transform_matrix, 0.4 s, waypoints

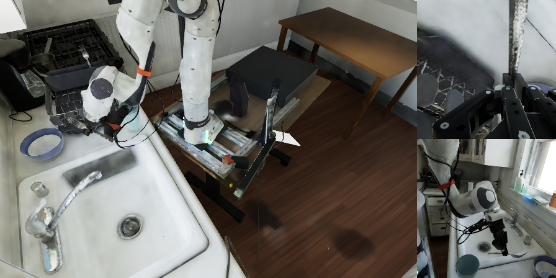R 376 -265 119, 11 -55 -83, 90 41 -16, 10. Camera 596 597 864, -51 -44 -74, -66 75 0
matrix: -0.428 0.898 0.106 0.376 0.730 0.412 -0.546 -0.265 -0.533 -0.157 -0.831 0.119; gripper: 0.010

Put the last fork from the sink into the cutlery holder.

matrix: -0.142 0.990 -0.027 0.323 0.598 0.064 -0.799 -0.385 -0.789 -0.129 -0.601 0.238; gripper: 0.000
